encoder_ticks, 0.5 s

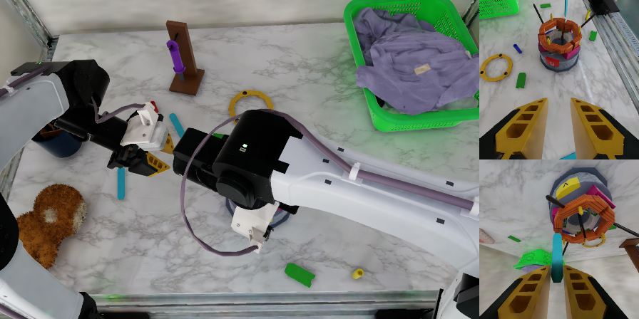R joints 65 108 100 -85 30 -88, 229 -40 172, 42 -27 -86, 48 88 -4, 15. L joints -1 103 76 -71 47 101, 291 168 125, -14 -73 -67, -98 18 1, 28. Camera -4 8 696, 45 4 -89, -1 -100 -5
2782,3274,3186,1080,2390,1041,15,2031,3224,2915,1235,2578,3202,28

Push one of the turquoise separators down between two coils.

2791,3269,3155,1108,2402,1073,0,2031,3224,2915,1235,2578,3202,29
